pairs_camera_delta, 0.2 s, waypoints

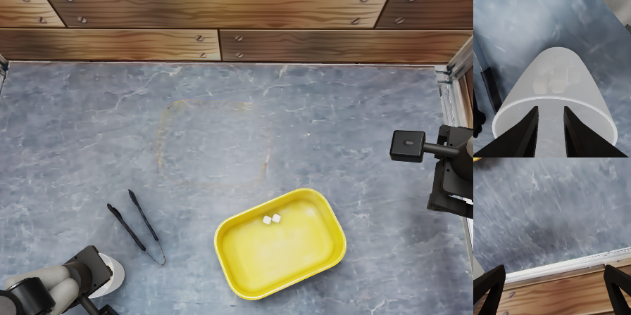R 332 39 580, 3 34 94, 31 -90 32, 89. L -269 219 676, -1 18 98, -79 61 -12, 23. Camera 777, -3 -33 -94

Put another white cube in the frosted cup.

R: position x=+0 y=+0 z=+0 | L: position x=+0 y=-2 z=-9 rotation rx=+0.0 ry=+0.0 rz=+0.2 grip=-1
